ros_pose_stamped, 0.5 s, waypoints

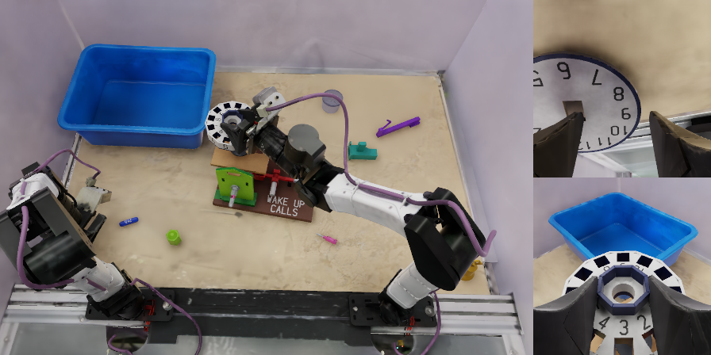R 345 70 289, 67 74 9, 74 -67 -2, 45. L 125 463 34, -10 1 -100, -34 -94 2, 62. Camera -158 -1 963, 47 0 -88, 2 -100 2
right_pose: {position: {x: 0.3452, y: 0.0702, z: 0.2893}, orientation: {x: -0.619, y: -0.267, z: -0.671, w: 0.308}}
right_gripper: {position: 0.0449}
left_pose: {position: {x: 0.1249, y: 0.4631, z: 0.0343}, orientation: {x: 0.984, y: -0.172, z: -0.049, w: 0.001}}
left_gripper: {position: 0.0617}

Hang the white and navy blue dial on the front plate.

right_pose: {position: {x: 0.3485, y: 0.0620, z: 0.2679}, orientation: {x: -0.630, y: -0.268, z: -0.669, w: 0.290}}
right_gripper: {position: 0.0304}
left_pose: {position: {x: 0.1255, y: 0.4656, z: 0.0280}, orientation: {x: 0.985, y: -0.166, z: -0.043, w: -0.006}}
left_gripper: {position: 0.0620}
